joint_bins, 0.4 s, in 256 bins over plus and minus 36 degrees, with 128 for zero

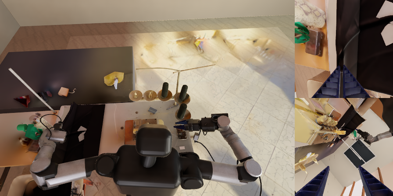R joints 15 -87 -23 -116 -157 66 52, 274 -175 363, 5 92 -38, -70 30 65, 63. L joints 66 87 45 -99 71 50 86, 207 693 160, 23 42 -88, 9 -91 -41, 8. Camera -164 -14 1313, 56 3 -83, 4 -100 -1

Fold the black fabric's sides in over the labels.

128 128 128 128 128 128 128 157 126 126 126 86 101 145 79 0
